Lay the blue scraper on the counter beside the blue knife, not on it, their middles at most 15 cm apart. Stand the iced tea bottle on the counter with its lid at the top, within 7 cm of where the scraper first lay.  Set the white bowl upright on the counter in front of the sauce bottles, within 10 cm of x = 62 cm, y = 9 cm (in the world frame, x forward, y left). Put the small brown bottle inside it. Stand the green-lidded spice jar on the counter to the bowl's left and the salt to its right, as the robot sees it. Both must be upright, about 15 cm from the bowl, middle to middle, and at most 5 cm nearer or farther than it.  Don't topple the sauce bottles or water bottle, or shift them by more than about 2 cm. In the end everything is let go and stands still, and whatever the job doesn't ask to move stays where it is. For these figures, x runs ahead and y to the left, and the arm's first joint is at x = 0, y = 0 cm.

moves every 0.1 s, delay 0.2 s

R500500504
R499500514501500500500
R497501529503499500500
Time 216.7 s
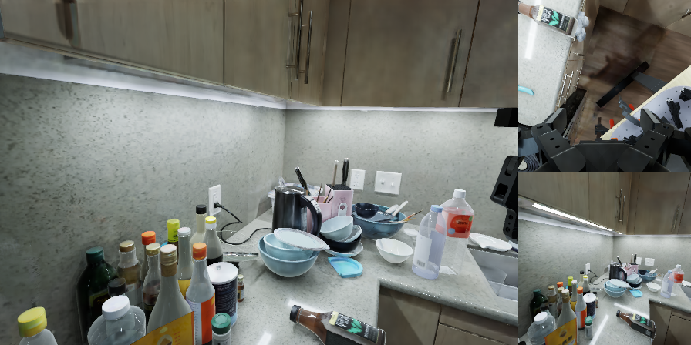C512 R589537314501600500599499483085

R496503546505499500500
R495506561506498501500
R495510574507498501500
R495514585508498501500
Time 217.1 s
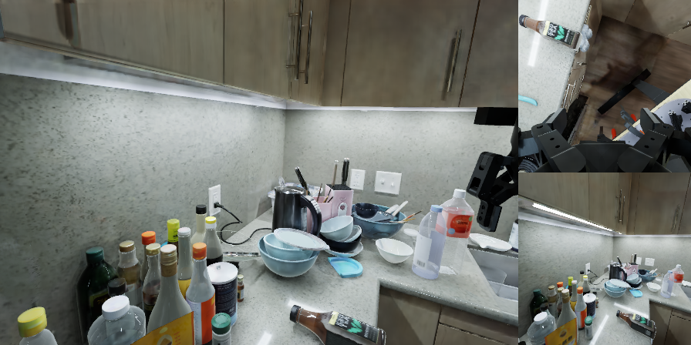C512 R588537328500600506599500484085

R495520594510498500500
R497526600511498500500
R498534603511497499500
R500541605511498499500
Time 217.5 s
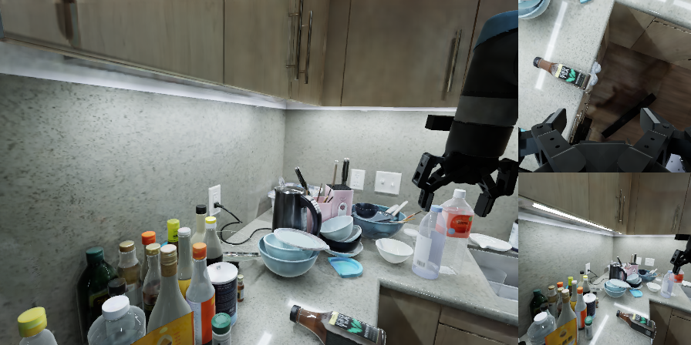C512 R586544361499598518599503487085

R502549605511497499500
R504555601512498499500
R506561595512497499500
R508566587512498499500
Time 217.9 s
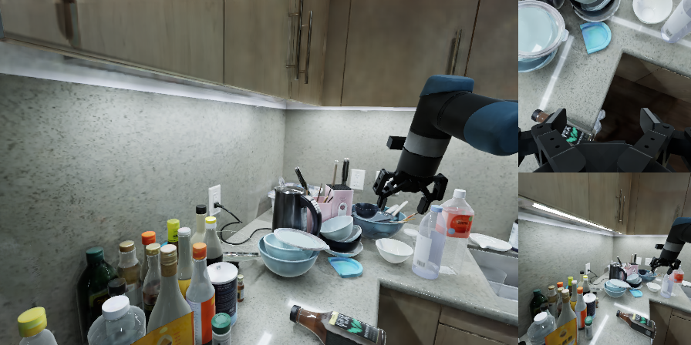C512 R587560400500595532600503491085

R510570578511498499500
R510571568510498498500
R511571559510498498500
R511568548509498498500
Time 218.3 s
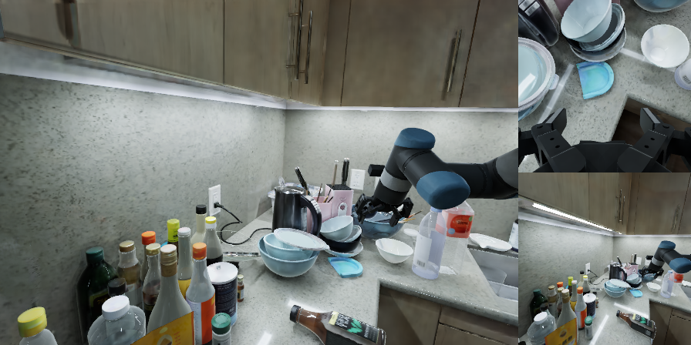C512 R590583429500589546600503494085

R511562538508499498500
R509555529507499498500
R508546521505500498500
R507536513504500499500
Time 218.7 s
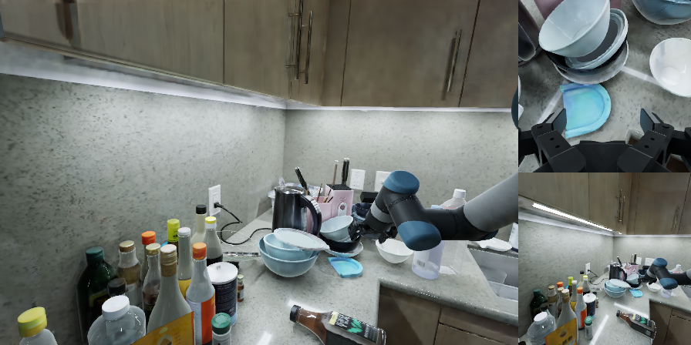C512 R594605445501583556600501496085

R505522507
R503511502
R501504500
R500503499
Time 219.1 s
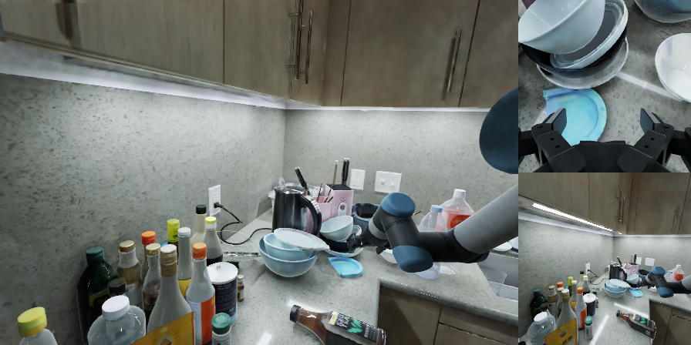C512 R595614449502580559600500496085

R500503499
R500503499
R500502499
hold
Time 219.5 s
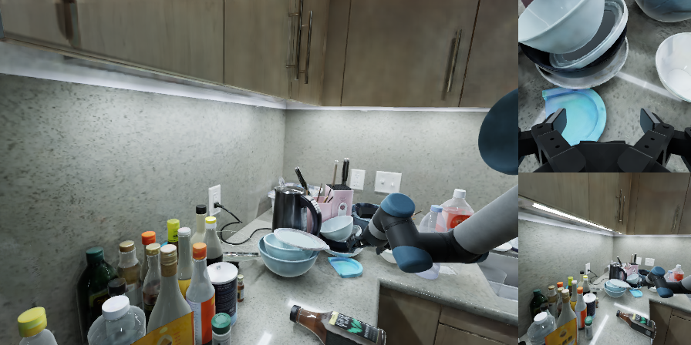C512 R595615449502581559600500496085

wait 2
R500506502500498500460
R499512505500497500460
R499515507500496500460
R498515507500496500474
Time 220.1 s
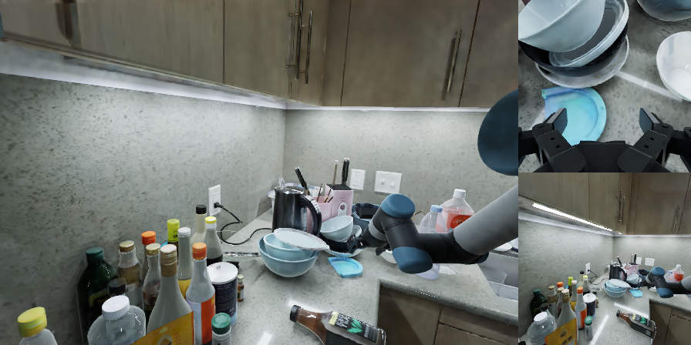C512 R595617449501581559600500498068

R499510506500497500489
R499511506
R500511506
R500515506
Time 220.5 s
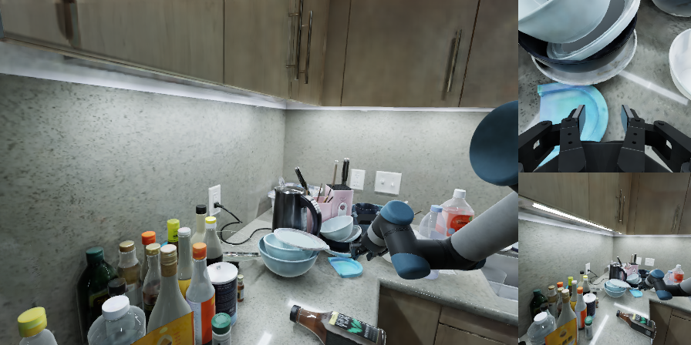C512 R595622451499581559600500502042

R500514506
R500509504
R500505503
R500503503
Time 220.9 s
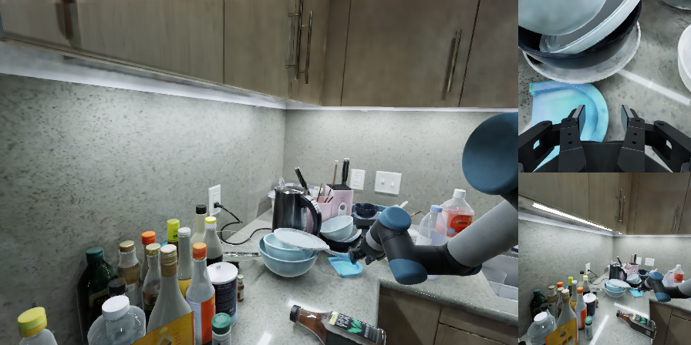C512 R595627453499581558600500502042

R500505503
R500504503
R500502503501500500460
R500500502501500500460
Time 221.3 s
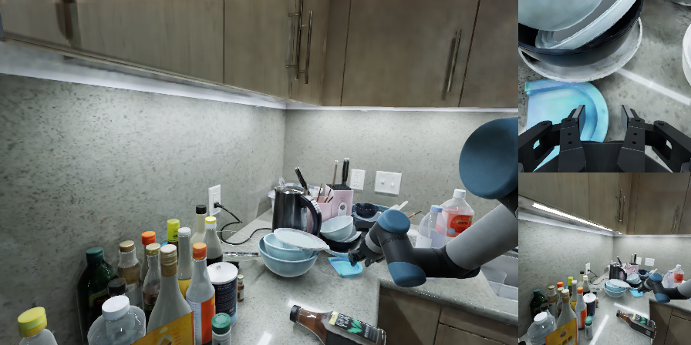C512 R595629453499581558600500502042

R500500501501500500460
R500500500500500500474
R500500499500500500486
R500499499499500500487
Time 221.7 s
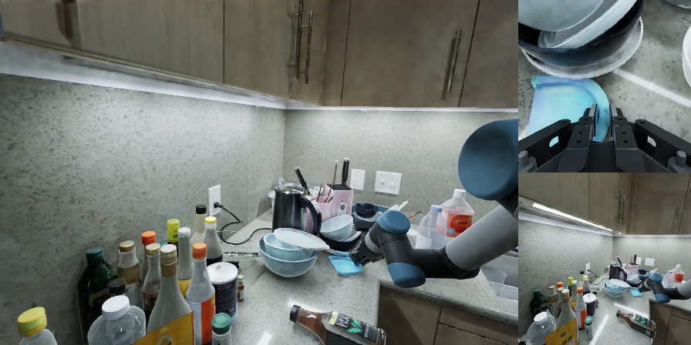C512 R595629454499580560600500502013

R499498493499500500487
R499497488
R498496484
R498494484
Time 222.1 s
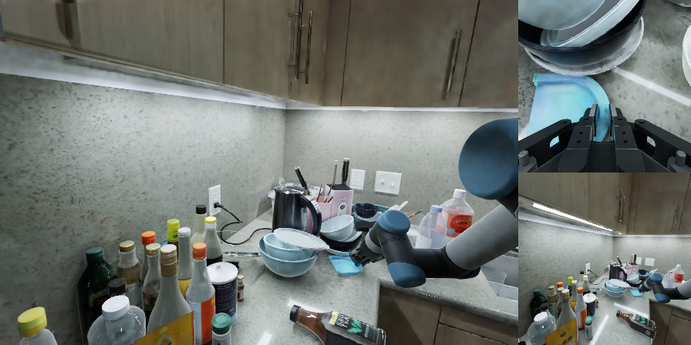C512 R595629452499581559600500502013

R498493485
R488482476501492500490
R477471466501484500490
R468462458501478500490
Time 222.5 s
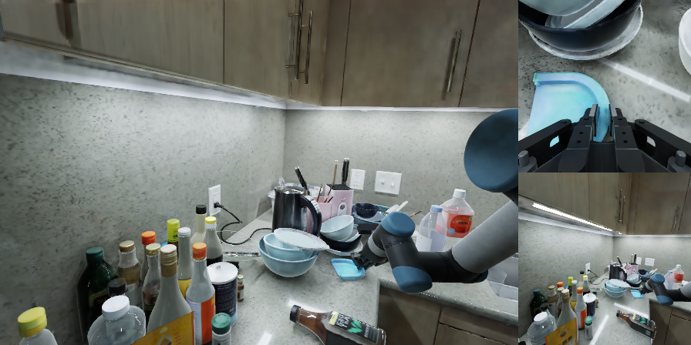C512 R594628445498581558600500503013

R468461458501478500490
R469462458501478500490
R469462457501478500490
R469463457501478500490
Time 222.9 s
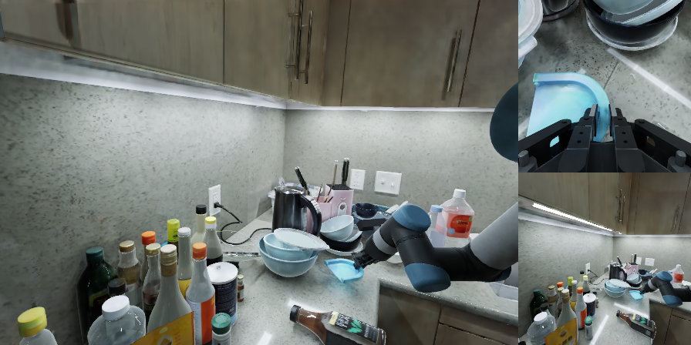C512 R583616430482581555595500530013

R468463457501478501490
R469463456501478501490
R469463456501478500490
R469463456501478500490
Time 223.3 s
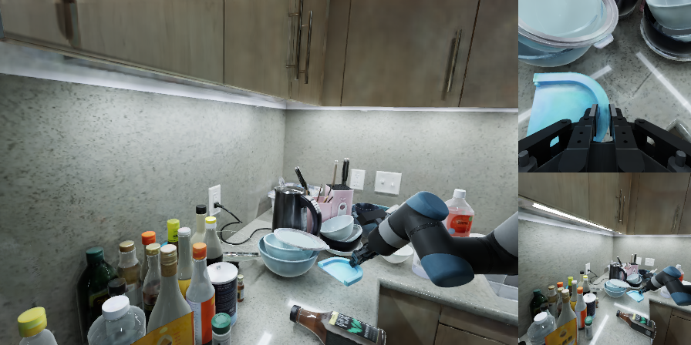C512 R572604414467581549583501555013

R469463456501478500490
R469463455500478500490
R469464455501478500490
R480476471501485500490
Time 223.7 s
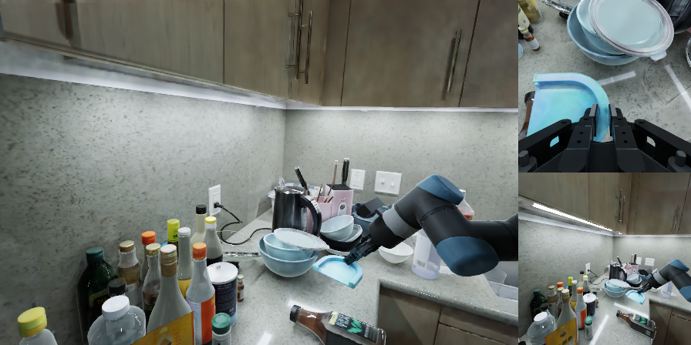C512 R562592398455581538565500576013

R491488487501494501490
R499497500
R499497500
R499497500
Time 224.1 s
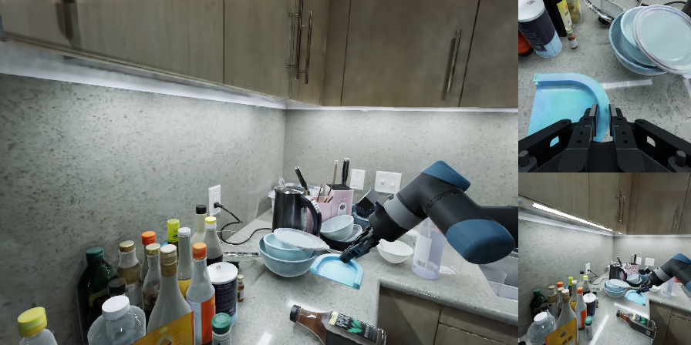C512 R557586391451581532555501583013

R499497500
R499498500
hold
hold
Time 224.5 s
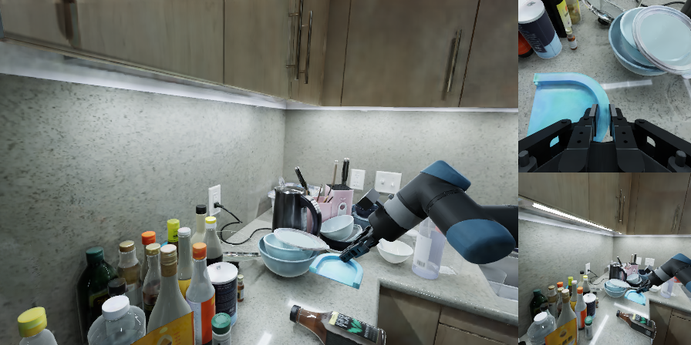C512 R557586391450580533555500583013

R471523479500490499490
R415576424500470499490
R421571428500472499490
R410590390499465500490
R436569401500471501490
R448560414499476500490
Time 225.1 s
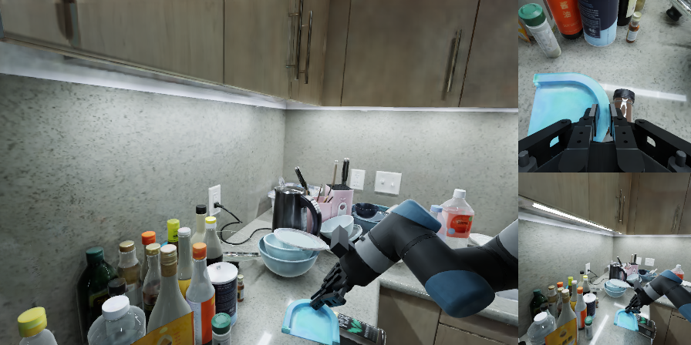C512 R532607369444581517528499596013

R488517475500493500490
R500502500
hold
hold
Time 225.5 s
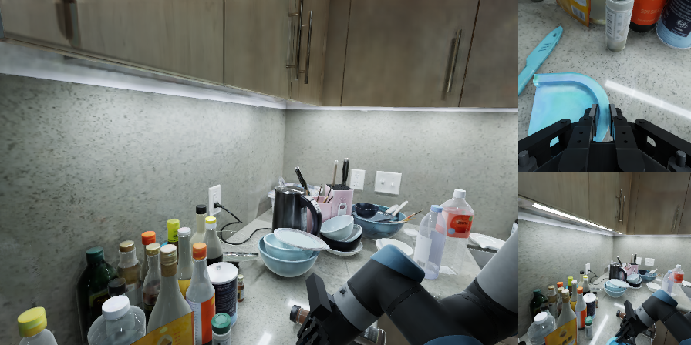C512 R519622348441581504507500600013

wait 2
R501507500
R501513500
R500517500
R500512500
R500508500
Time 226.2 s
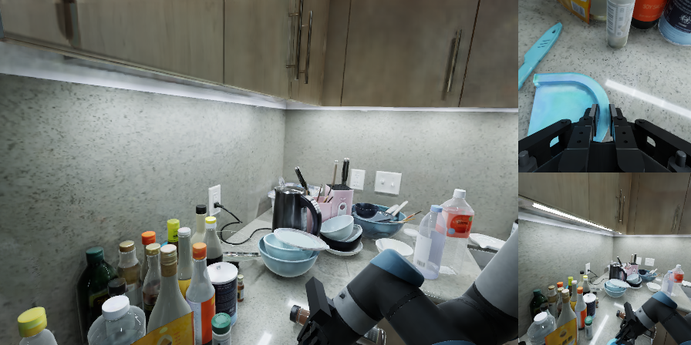C512 R519625348441581504507500600013

R500505500
R500505500
R500503501
R500502501500500500523
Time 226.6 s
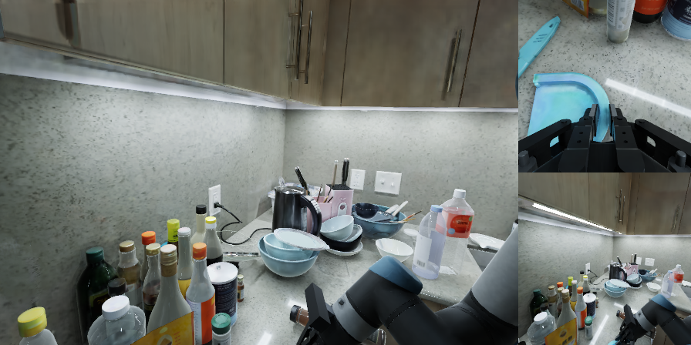C512 R519628348441581504507500600013

R500501500500500500523
R500501500500500500523
R500501500500500500514
R506493500
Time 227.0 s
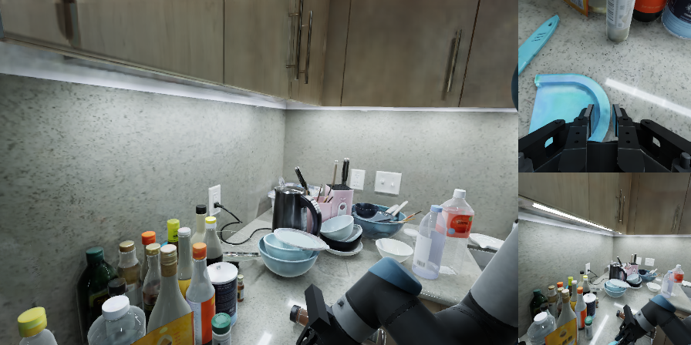C512 R519628348441581504507500600034

R512484499
R510473519500501495540
R503469538499503490540
R498465554499503487540
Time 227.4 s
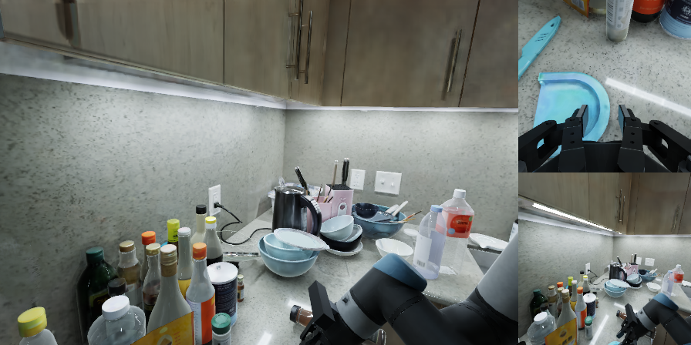C512 R522624348442581504507501600038

R497466553499503487535
R497465553499503486524
R497465553499504486512
R497464553499503486500
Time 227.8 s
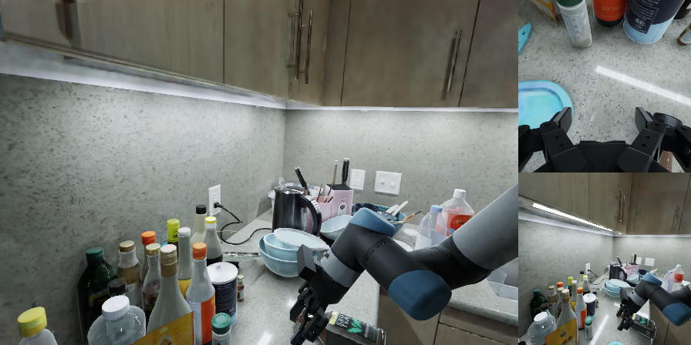C512 R521613368457590504511501599084

R497464553499503487500
R497465552498503486500
R497466552498503486500
R498479533499502491500
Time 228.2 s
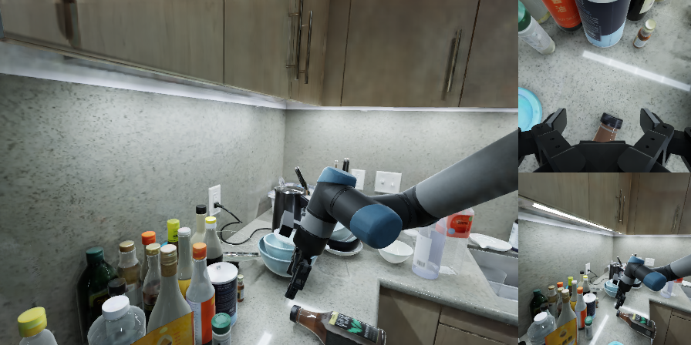C512 R520600387474596504516500599085

R499492514500501496500
hold
hold
R505506494497502497500
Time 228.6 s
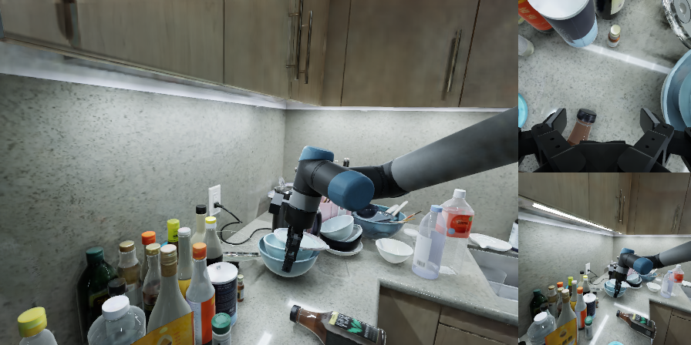C512 R520595396482598503518500598085

R521521481492509487500
R541536465487516475500
R558542452485521464500
R564535449486520461500
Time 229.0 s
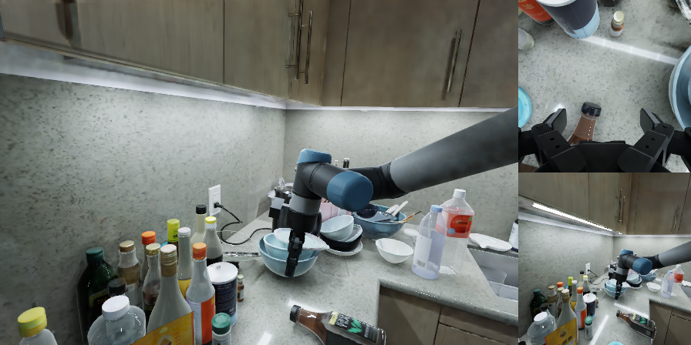C512 R526601390495600496527505596085

R558523454490516464500
R540512469494509475500
R519505485497504487500
R505503495499501496500
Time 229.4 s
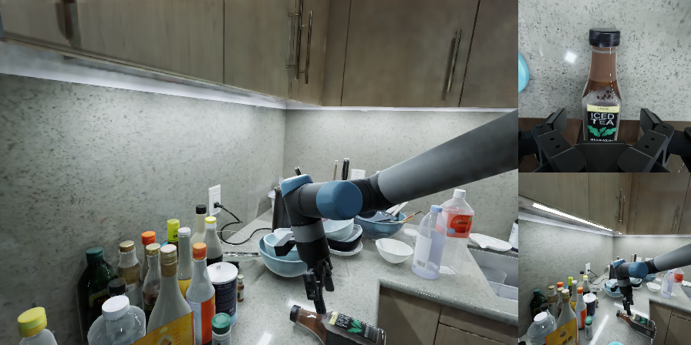C512 R547610374535591480549501587085

hold
hold
hold
hold
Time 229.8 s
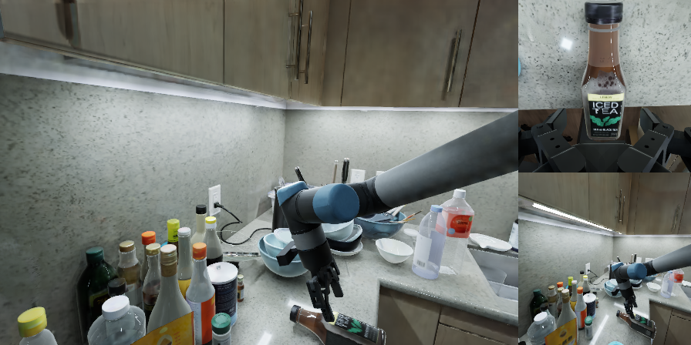C512 R548610373538590478549500587085

R502506499
R503512498
R504516498
R505517498
R505517498
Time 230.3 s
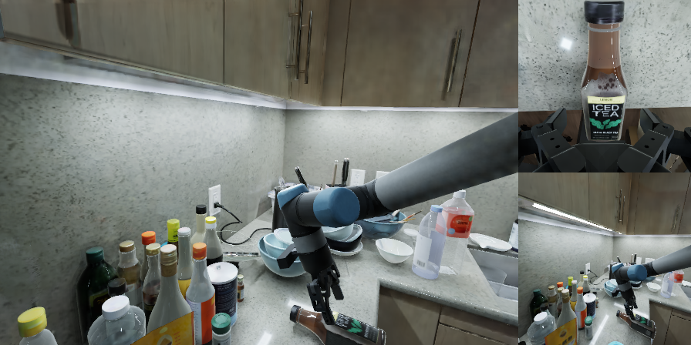C512 R548613372538590479549500587085

R505514498
R504513498
R505514498
R505517498
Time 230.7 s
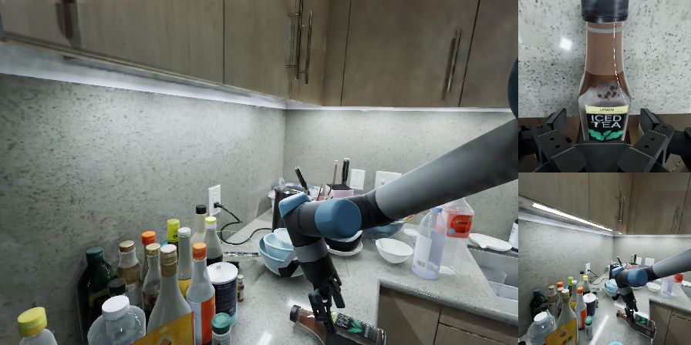C512 R550618372538590479549500587085

R506518498
R505518498
R505514498
R503510498
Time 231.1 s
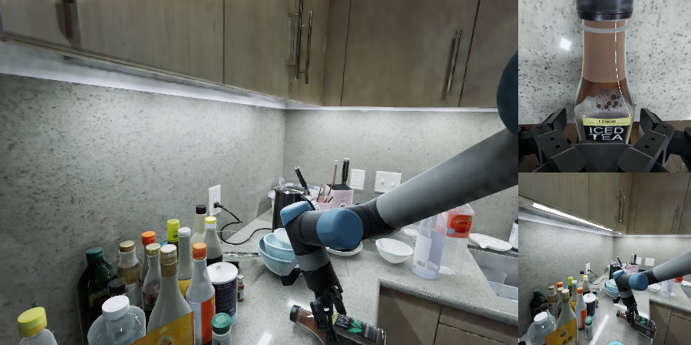C512 R551624371538590479549500587085

R503507499
R502505499
R502503500
R502502499500501500460
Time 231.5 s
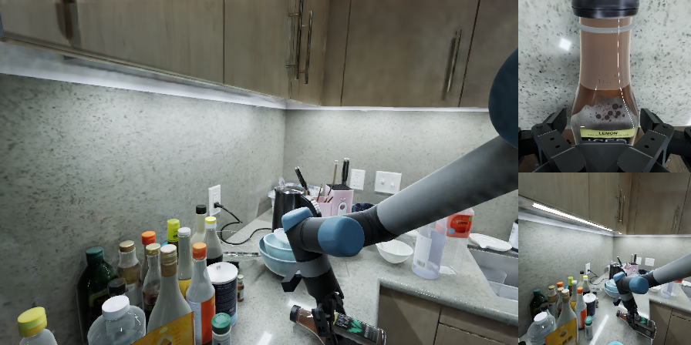C512 R552626371538590479549500587085

R502502500500501500460
R501501500500501500460
R501500500500500500460
R500499500500500500460
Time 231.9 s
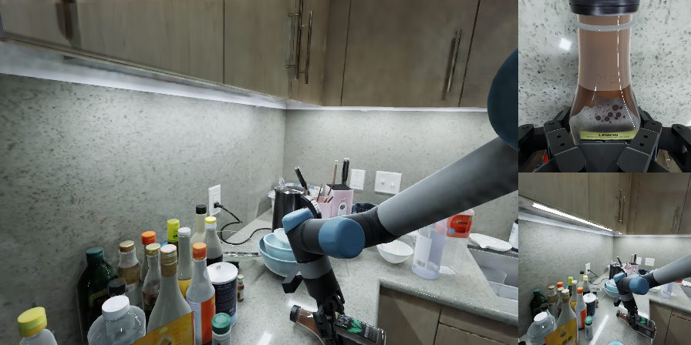C512 R552627370538590478550500587060

R500499500500500500460
R500489500500500500460
R500479500
R503476508504500507490
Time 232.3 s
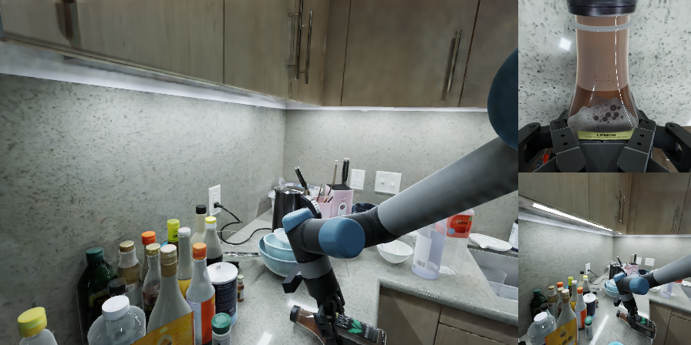C512 R552626370538590478550500587059

R506479517508501514490
R509482523511501519490
R509481523511501518490
R509482522511500518490
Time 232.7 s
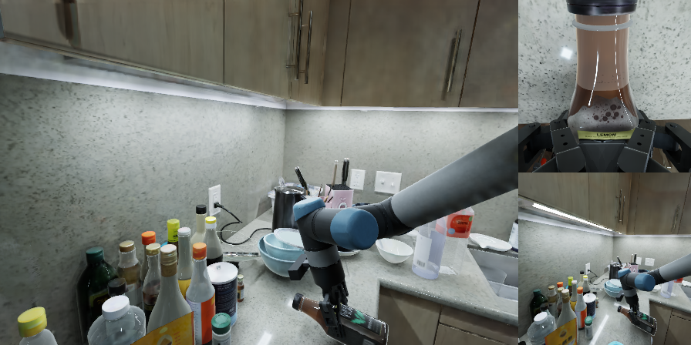C512 R554620374526595484550500586059

R509482522511500518490
R509482522511500518490
R509481523511501518490
R509481523511501518490
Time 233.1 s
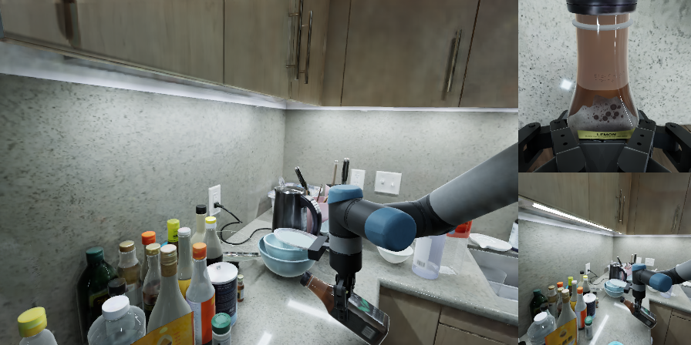C512 R558615382504600497550500586059

R509481522511501518490
R509481522511501518490
R509480522511501518490
R510480523511500518490
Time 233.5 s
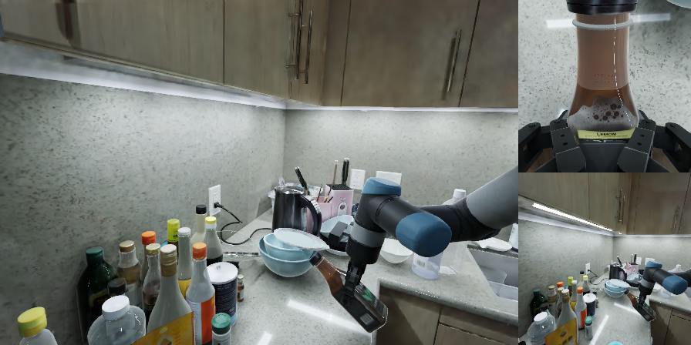C512 R561610389482598510551500586059

R510480522512500518490
R510480522512500518490
R509480522512501519490
R506486515507500512490
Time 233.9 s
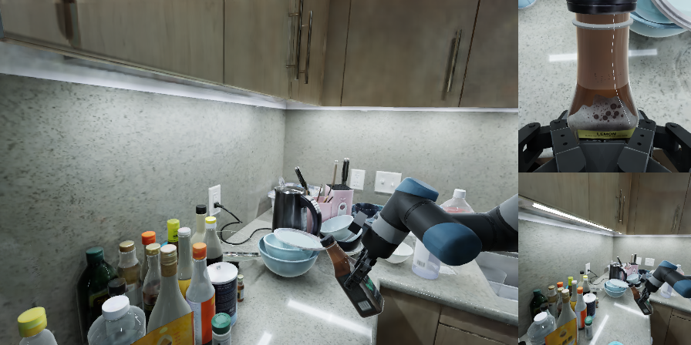C512 R565604397461589523552500586059

R502493506503500505490
R500497500
R500497501
R500496502
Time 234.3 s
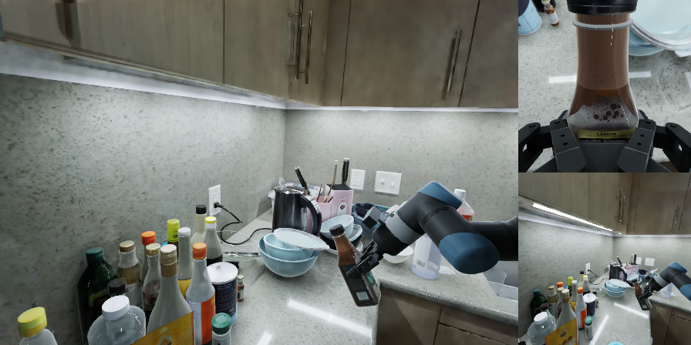C512 R566602400452583528552501585059

R499496501
R499496501
R500497501
hold
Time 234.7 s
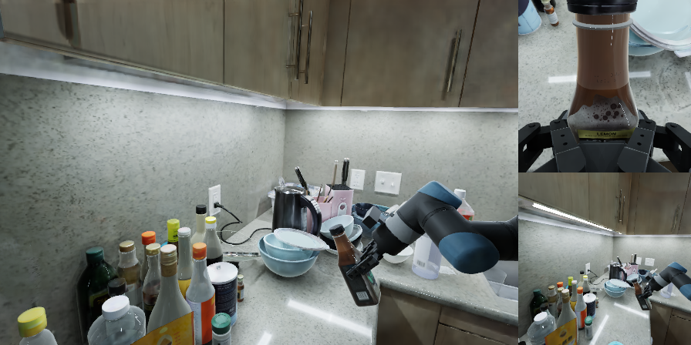C512 R566601400452583529552500585059

R501498515502502504490
R505497549507505511490
R515497588513507521490
R528499608517507526490
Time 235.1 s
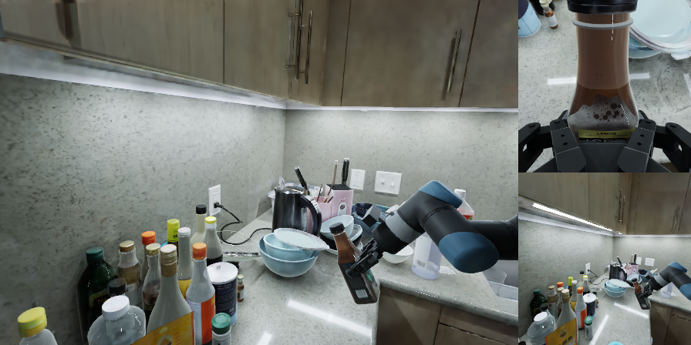C512 R566600406449580532554500584059

R539503601519506528490
R541508577517503523490
R532510545511501516490
R516507519505500507490
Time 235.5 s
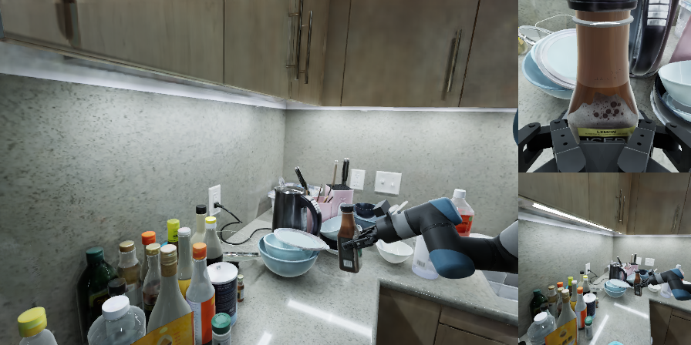C512 R578600442431550552560500580059

R504504504
R500503500
R500504499
R500504499
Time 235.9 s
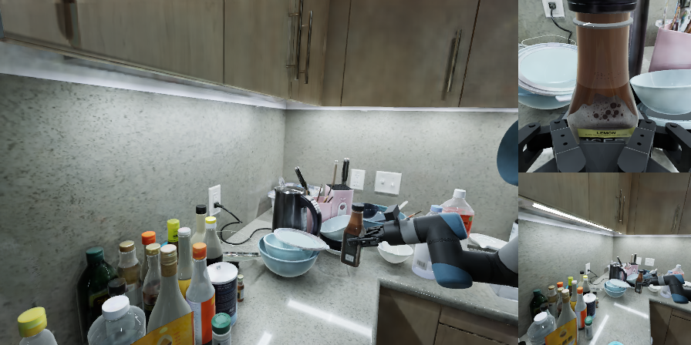C512 R582601447428543554560500580059

R500503500
R500502500
hold
hold
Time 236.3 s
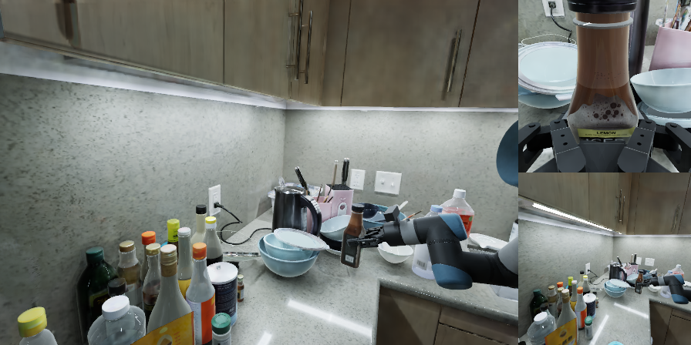C512 R582602447428543554560500580059

hold
R500507500
R500513500
R500517500
R500512500
R500508500
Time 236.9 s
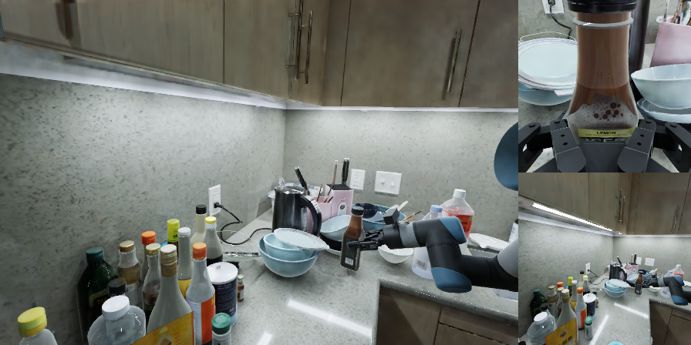C512 R582605446428543554560500580059

R500503501
R501501501
R501500501500500500526
R500500501500500500526
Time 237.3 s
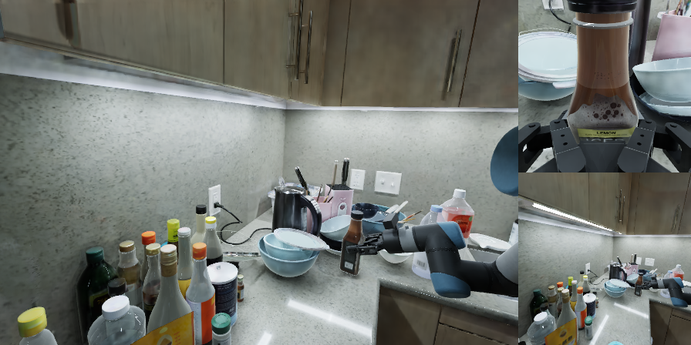C512 R582608446428543554560500580059

R500500501500500500526
R500500501500500500519
R511492492500500500507
R522483483
